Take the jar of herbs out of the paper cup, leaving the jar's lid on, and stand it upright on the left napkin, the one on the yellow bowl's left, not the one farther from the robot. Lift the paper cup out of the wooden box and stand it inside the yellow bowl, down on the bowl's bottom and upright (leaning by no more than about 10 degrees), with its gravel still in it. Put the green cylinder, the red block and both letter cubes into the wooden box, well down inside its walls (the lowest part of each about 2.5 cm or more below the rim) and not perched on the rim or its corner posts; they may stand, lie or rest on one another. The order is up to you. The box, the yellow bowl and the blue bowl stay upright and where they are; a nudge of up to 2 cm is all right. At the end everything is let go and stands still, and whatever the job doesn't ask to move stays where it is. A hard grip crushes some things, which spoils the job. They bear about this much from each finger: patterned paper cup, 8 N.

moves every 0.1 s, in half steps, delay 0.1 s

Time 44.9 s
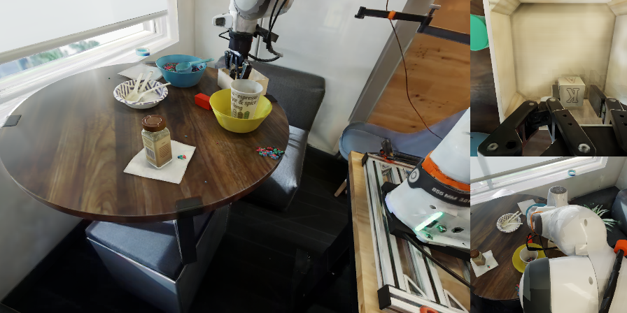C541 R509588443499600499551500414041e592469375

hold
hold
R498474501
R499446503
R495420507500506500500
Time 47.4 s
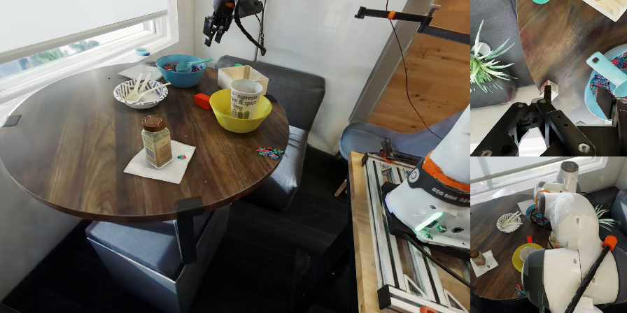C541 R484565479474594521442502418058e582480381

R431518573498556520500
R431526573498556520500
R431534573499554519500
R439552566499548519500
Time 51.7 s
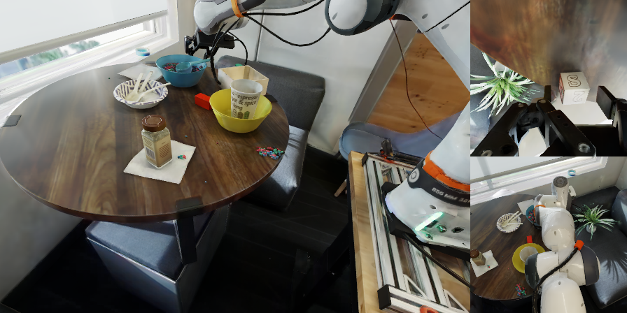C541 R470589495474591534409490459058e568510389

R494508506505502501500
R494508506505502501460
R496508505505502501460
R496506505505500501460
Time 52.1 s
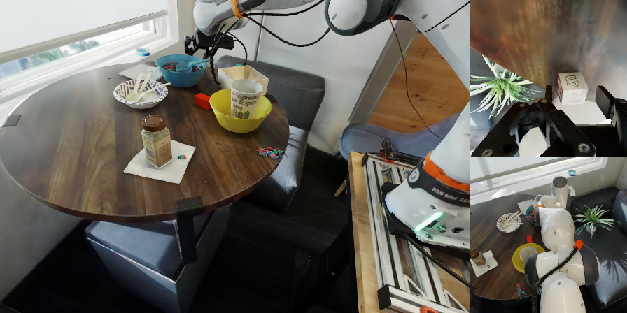C541 R469589495474590534409489460046e568510389

R498506504504500500460
R501504502503500501464
R503502501500500500470
R503502501500500500470
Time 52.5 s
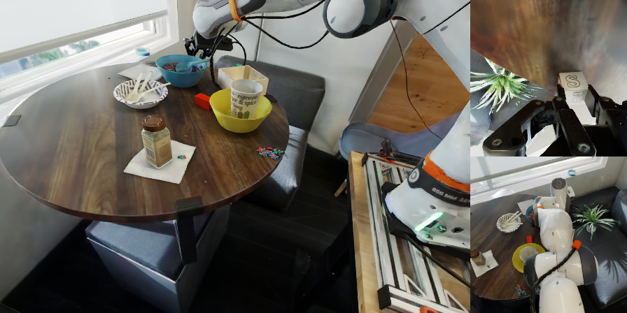C541 R469590496474589536409489460029e567511389

R503502498499500498470
R503502498
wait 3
R503474498
R503448498
R508422493
R513400486
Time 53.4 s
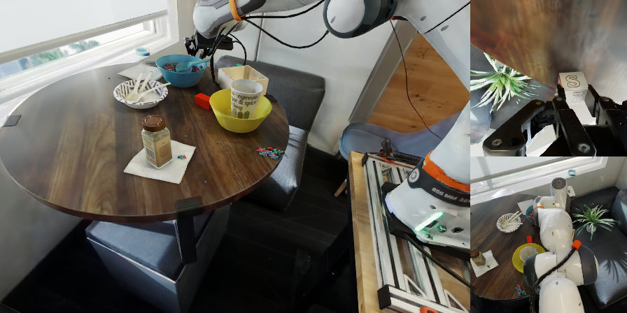C541 R469587497474589537409490460029e568508388

R525394471
R538400457498498497490
R554418443497496495490
R566432431498494492490
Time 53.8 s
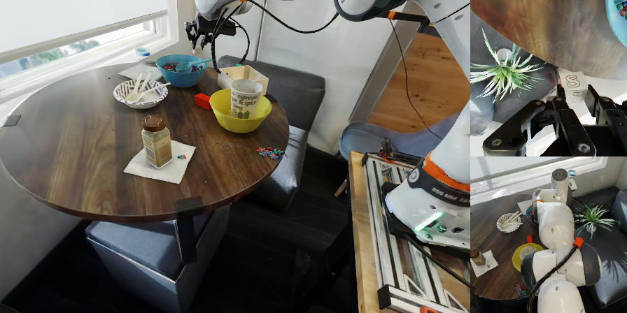C541 R471575496473588538409489461029e569501385

R576448423498492492490
R580460419500490493490
R583468417502488492490
R584474414502486492490
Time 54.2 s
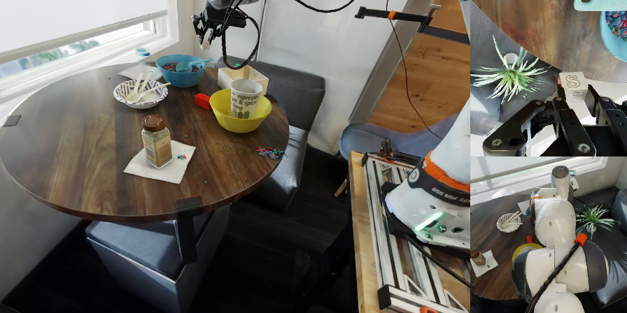C541 R479568488476589537408491461029e574486379

R583474412503486494490
R583472412503486494490
R581470413504486495490
R579470414504486495490
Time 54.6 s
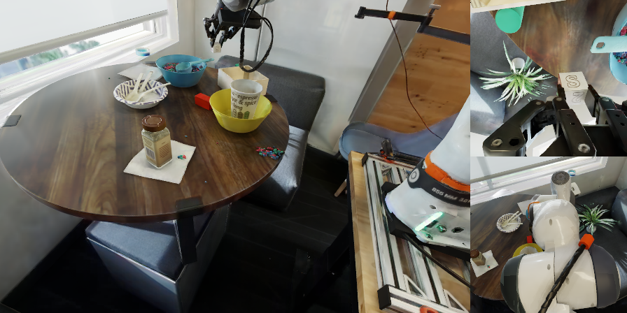C541 R491567479478590538409495459029e580475371

R578472415504486495490
R576476416502488496490
R552478435503490498490
R545488441503492501490
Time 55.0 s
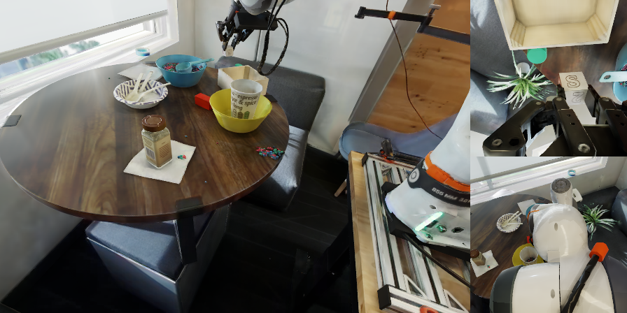C541 R503566468480591537411499455029e589465364

R536494451504492500490
R532500456504494500490
R522496466504494500490
R511498475504494502490
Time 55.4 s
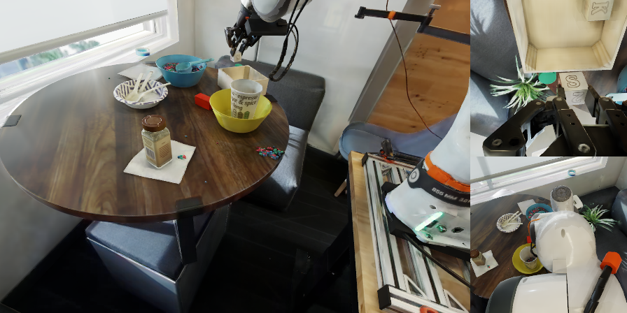C541 R509569462481591537411500454029e593462362

R503498482504496502490
R498498489504496502490
R495498491504496502490
R493496492504496502490
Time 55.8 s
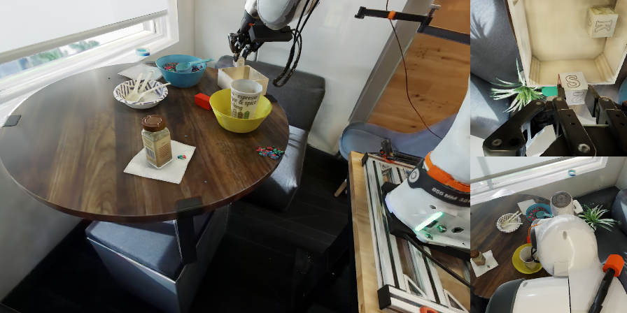C541 R512572460481591537411500454029e594461361

R493496495505496501490
R491498496505496501490
R489496497505496501490
R487492501505496501490
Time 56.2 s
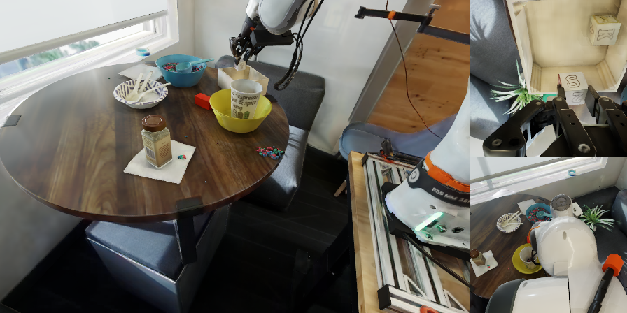C541 R513574459481591537411500454029e594461361

R485488502505496501490
R484484505505496501490
R484484505505496501490
R485484506506496503490
R485484506506496503490
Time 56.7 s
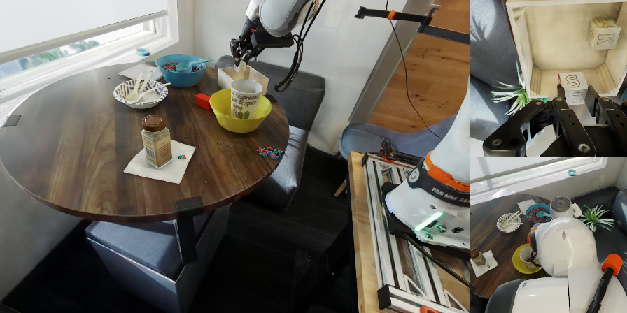C541 R512574459480591537412500453029e594461361

R486486504
R491490501
R494492501
R497494502
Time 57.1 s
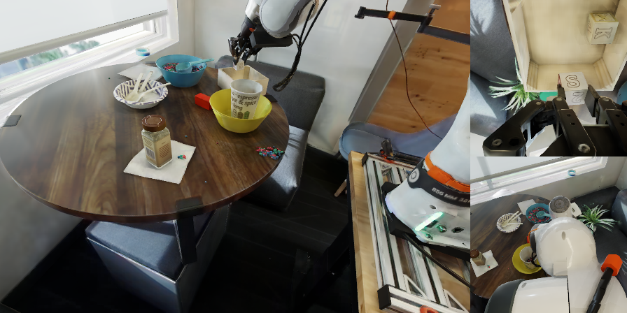C541 R511573459479590539412500452029e594461361

R499494503
R499496503
R499496503
hold
hold
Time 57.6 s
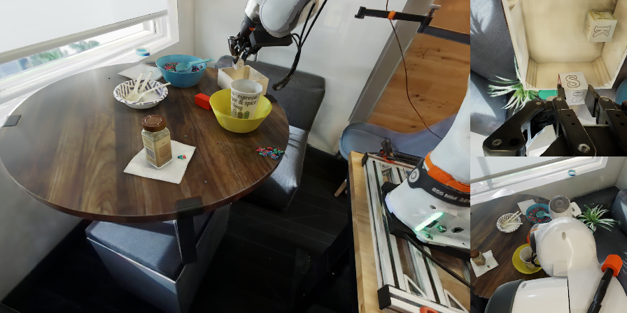C541 R511572459478590539412500452029e594461361

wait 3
R502528499
R500554500
R499580498
R496598498
R495588496
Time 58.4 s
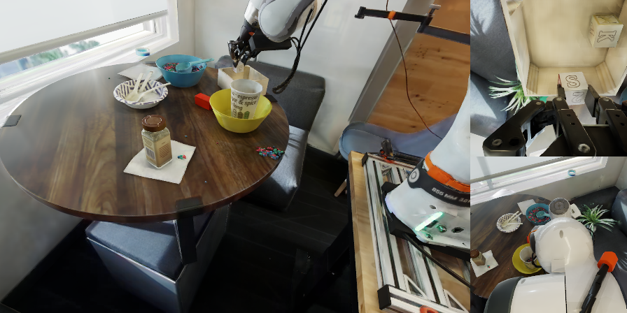C541 R511579459480590539412501452029e591463362

R495572499
R495546499
R495528499
R495516499
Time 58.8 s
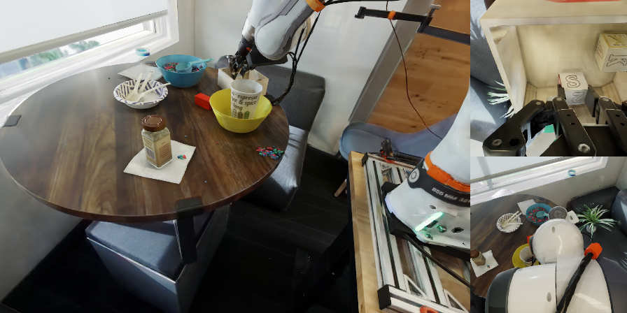C541 R511587459480590539412502452029e587466364

R495512499
R495510499
R495510499
R497510499
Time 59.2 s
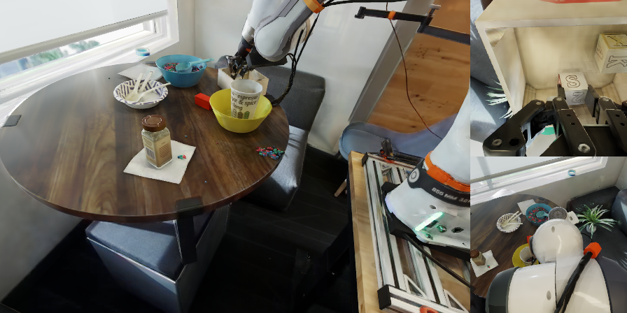C541 R511587459479590539412500453029e587466364

R500510500
R500506500499498498514
R500502500499498498512
R502502499499498498512
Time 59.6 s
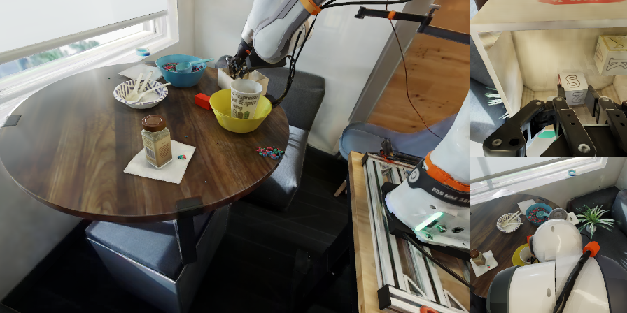C541 R510588459479590539412500452035e586467365

R502500499499498498506
hold
hold
hold
